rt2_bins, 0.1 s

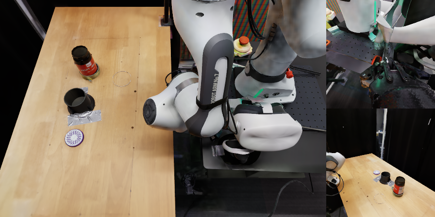R 128 166 14, -72 -22 -66, -33 94 5, 18. Camera 319 475 729, 3 -45 -89, -100 -7 0

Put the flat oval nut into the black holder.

0 129 128 126 128 128 128 255
